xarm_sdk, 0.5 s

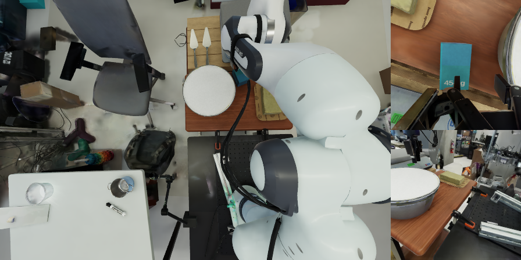R 663 38 144, -14 3 -99, -43 90 9, 49. Camera 298 204 844, 8 8 -99, 0 -100 -8
arm.set_servo_cartesian([663.0, 38.5, 143.6, 174.9, -6.8, -154.0])
arm.set_gripper_position(478)

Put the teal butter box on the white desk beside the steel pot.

arm.set_servo_cartesian([684.0, 21.7, 114.1, 173.1, -13.4, -156.6])
arm.set_gripper_position(737)
